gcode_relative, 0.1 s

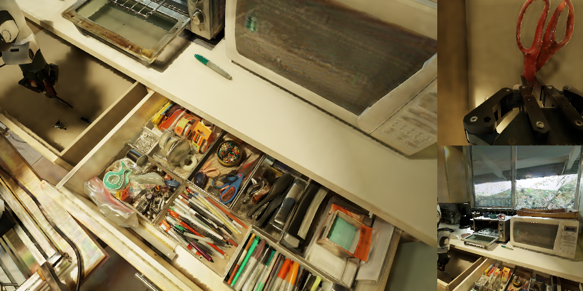R 345 278 87, -21 -4 -98, 95 21 -21, 17. Camera 312 -543 757, 34 29 -89, 64 -77 0

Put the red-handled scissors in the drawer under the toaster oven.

G91 G1 X0.2 Y0.0 Z-3.5 A0.0 B0.0 C0.0 S0.3
